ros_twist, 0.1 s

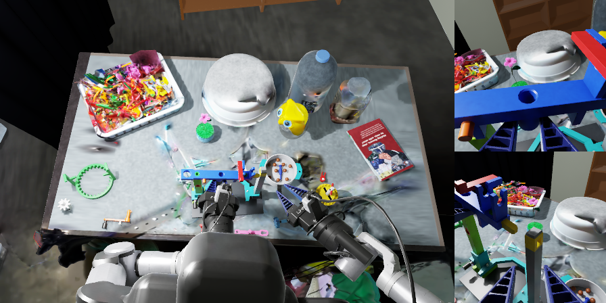R 380 -183 289, 69 69 -22, 70 -71 1, 31. L 406 12 284, 97 2 -26, -3 -98 -18, 24. Camera 39 -12 1326, 40 0 -91, 5 -100 2

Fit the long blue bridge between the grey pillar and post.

right_twist: {linear: {x: 0.000, y: 0.000, z: 0.000}, angular: {x: 0.00, y: 0.00, z: 0.00}}
right_gripper: {position: 0.030}
left_twist: {linear: {x: 0.001, y: 0.007, z: -0.035}, angular: {x: 0.02, y: 0.12, z: 0.03}}
left_gripper: {position: 0.010}
